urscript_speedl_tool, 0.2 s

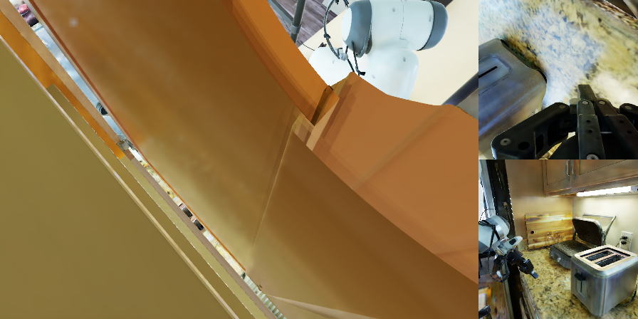R 197 1152 279, -73 68 -1, 62 65 -44, 1. Camera 1484, 0 93 35, 100 0 0

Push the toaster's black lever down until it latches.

speedl(in_tool([-0.026, -0.121, 0.039, -0.12, 0.08, 0.16]), a=5)
rq_move(255)
